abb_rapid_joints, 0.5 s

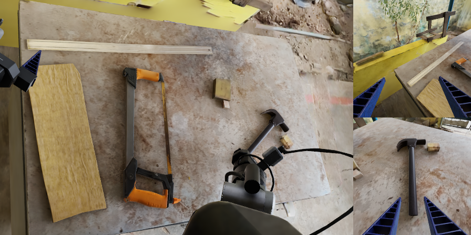R joints -8 -22 -1 -126 13 82 -47, 431 -402 49, 69 -48 -55, -57 -82 0, 45. L joints 10 42 28 -136 59 48 93, 438 313 204, 92 -27 -27, -28 -96 -1, 103. Camera 66 238 861, 42 -38 -83, 15 -87 47
T_ROB_R: MoveAbsJ [-8.0,-21.8,-0.5,-126.3,13.4,82.3,-47.1], vmax, fine, tool0;
T_ROB_R: g_MoveTo 45.2;
T_ROB_L: MoveAbsJ [9.6,41.5,27.6,-135.7,58.7,48.2,93.1], vmax, fine, tool0;
T_ROB_L: g_MoveTo 103.4;

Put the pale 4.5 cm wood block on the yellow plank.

T_ROB_R: MoveAbsJ [-10.8,-25.1,-4.1,-123.4,7.3,82.8,-48.9], vmax, fine, tool0;
T_ROB_R: g_MoveTo 46.2;
